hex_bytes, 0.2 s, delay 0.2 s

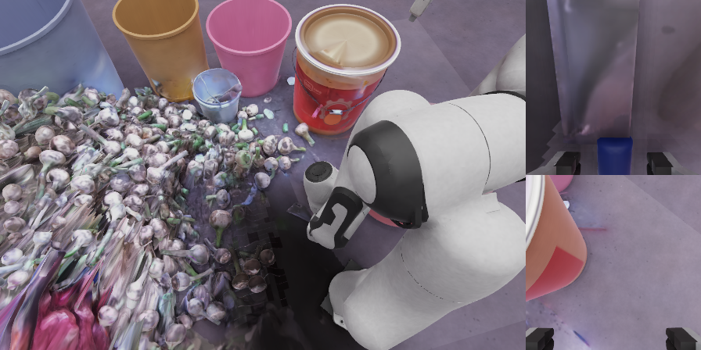R 479 543 821, -7 99 9, 60 -3 80, 78. L 207 879 252, 26 95 -16, 49 1 87, 46. Camera 900, -1 90 43, 100 1 0

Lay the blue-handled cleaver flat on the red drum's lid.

8008008008008008000007FE8007FC8037FC807FDB
